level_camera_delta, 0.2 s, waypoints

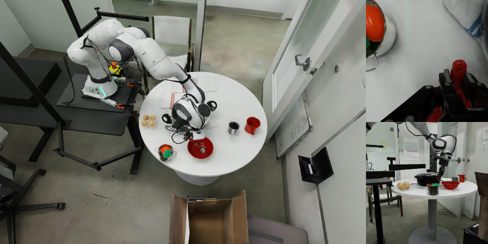R 34 1083 644, -23 96 14, 51 0 86, 14. Camera 1171, 1 82 57, 100 -1 0

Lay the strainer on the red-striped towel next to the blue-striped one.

R496439502501500501486
